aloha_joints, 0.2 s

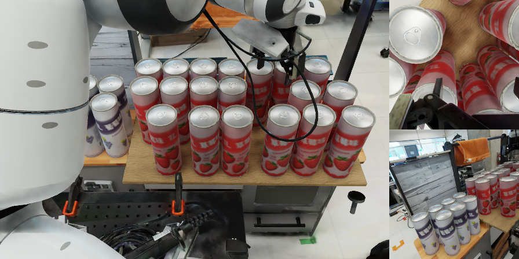R joints -20 31 -13 -98 8 131 9, 580 -355 320, 2 -2 -100, 72 70 0, 88. Camera -131 -209 908, 66 6 -75, 5 -100 -4
[-0.353, 0.541, -0.224, -1.706, 0.140, 2.280, 0.164, 1.00]

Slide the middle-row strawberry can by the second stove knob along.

[-0.433, 0.688, -0.207, -1.533, 0.161, 2.216, 0.081, 1.00]
